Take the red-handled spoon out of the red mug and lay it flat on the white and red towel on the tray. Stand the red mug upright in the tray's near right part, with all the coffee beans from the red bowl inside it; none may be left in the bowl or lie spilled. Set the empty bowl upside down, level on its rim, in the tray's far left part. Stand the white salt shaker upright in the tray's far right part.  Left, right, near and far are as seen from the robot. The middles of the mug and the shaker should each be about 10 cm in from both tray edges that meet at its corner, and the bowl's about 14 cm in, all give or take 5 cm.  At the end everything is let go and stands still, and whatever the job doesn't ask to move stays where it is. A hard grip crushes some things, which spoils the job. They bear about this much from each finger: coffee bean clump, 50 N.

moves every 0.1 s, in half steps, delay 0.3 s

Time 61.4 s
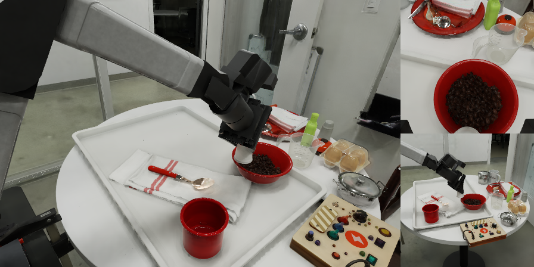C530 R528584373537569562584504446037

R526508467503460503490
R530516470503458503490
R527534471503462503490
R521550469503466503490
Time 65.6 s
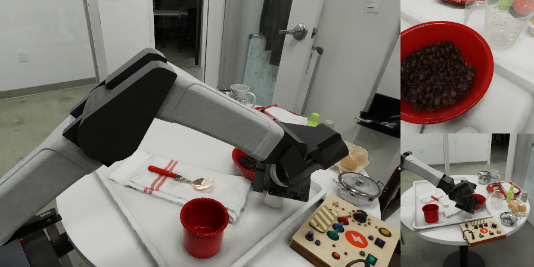C530 R548606358513568572597505478062

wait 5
R500452489501500496500
R497408478501500492500
R482376468497500490500
R473346461496500488500
R456330470488500481500
R434344481479502482500
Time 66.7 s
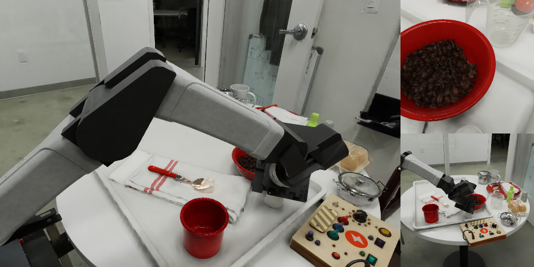C530 R547604357512569571597506478061

R417382496464504483500
R405418518453506483500
R410464534446506485500
R420494534444510485500
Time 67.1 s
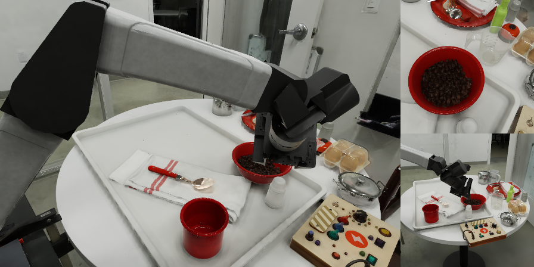C530 R542575353522570568597492477061

R446526528443514482500
R465546522443518480500
R484536503457520483500
R490544505459520484500
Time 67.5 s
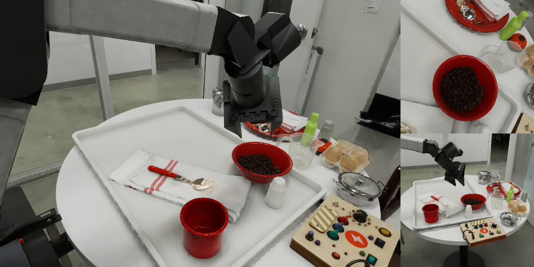C530 R530569363526580555597480484061

R492564512458520485500
R496572511462518489500
R488578530458516485500
R488562534462514482500
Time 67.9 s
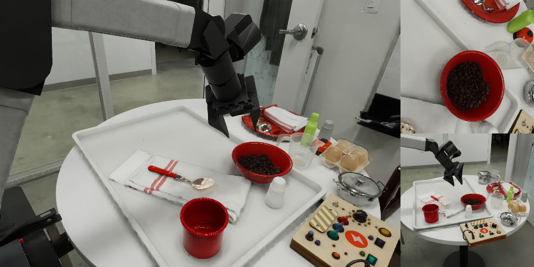C530 R525572369536587534593466487061

R496540530467514480500
R501524528474514478500
R505514517476514479500
R503514510479514482500
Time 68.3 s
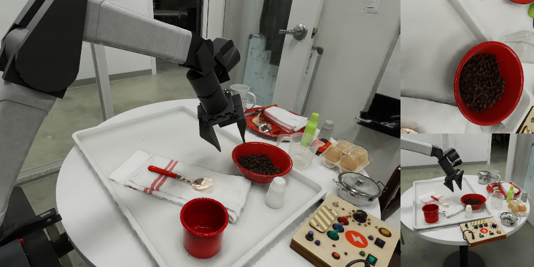C530 R520584375539591516592461494061

R501516509479512486500
R496518505482510490500
R496514501486510493500
R494514500486510493500
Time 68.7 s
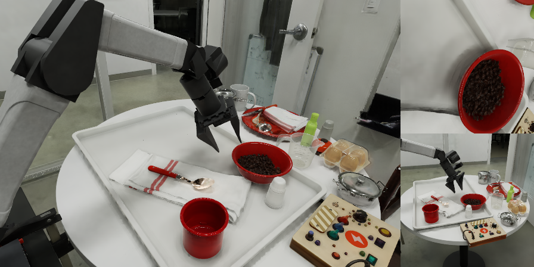C530 R521586379546588508589454496061

R496512505487508493500
R495514509487508493500
R491516507487506493500
R492514504489506494500
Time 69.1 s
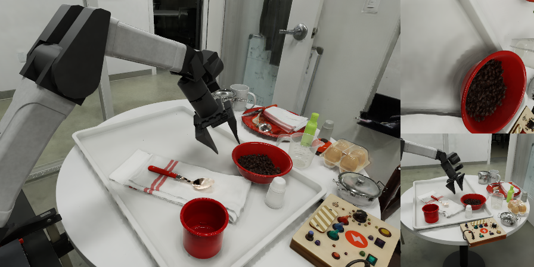C530 R520588380549587502587451498061

R494510498491506495500
R497506497495508496500
R499506497495508496500
R499506497497506497500
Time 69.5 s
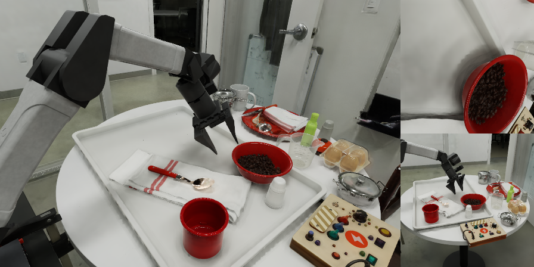C530 R519589382551586499586449500061

R498506499497506497500
R496508499496504499500
R496506501
R497502501
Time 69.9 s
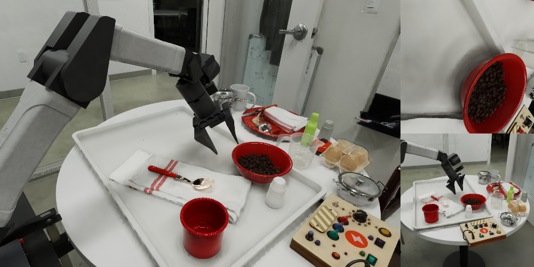C530 R520589381552586497586448499061

hold
R502496501
hold
hold
